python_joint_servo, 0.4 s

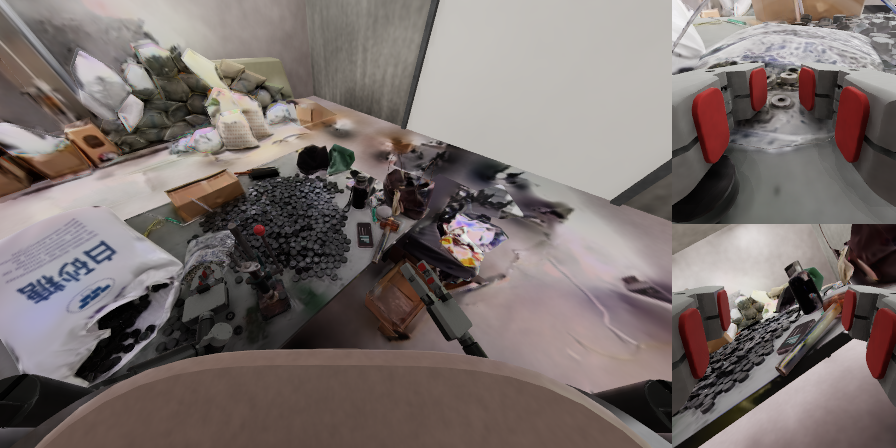R joints -100 88 -132 13 18 93 -155, 456 -307 132, 92 39 10, 38 -76 -53, 106. L joints -82 -84 127 -50 -82 -64 41, 497 611 19, 84 48 -25, 49 -87 -4, 35. Torso joints 94. Base. Camera 76 1 823, 66 1 -75, 0 -100 -1
right.servo_j([-1.737, 1.531, -2.308, 0.229, 0.319, 1.620, -2.713])
right.gripper.move(0.106)
left.servo_j([-1.425, -1.458, 2.213, -0.879, -1.424, -1.124, 0.714])
left.gripper.move(0.035)
torso.move(0.094)
base.move(0.000, 0.000, 0.000)

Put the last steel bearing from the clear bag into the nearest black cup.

left.servo_j([-1.430, -1.463, 2.213, -0.863, -1.418, -1.126, 0.704])
left.gripper.move(0.021)
